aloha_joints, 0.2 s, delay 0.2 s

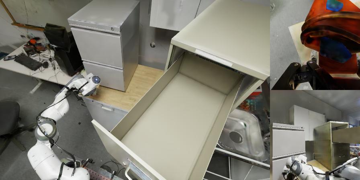R joints -110 -72 100 -82 105 102 95, 713 393 66, 19 53 -82, 94 -34 0, 57. Camera 96 -345 1110, 58 25 -77, 40 -92 0
[-1.921, -1.258, 1.739, -1.426, 1.836, 1.774, 1.657, 0.70]

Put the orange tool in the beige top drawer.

[-1.919, -1.233, 1.710, -1.420, 1.816, 1.740, 1.669, 0.20]
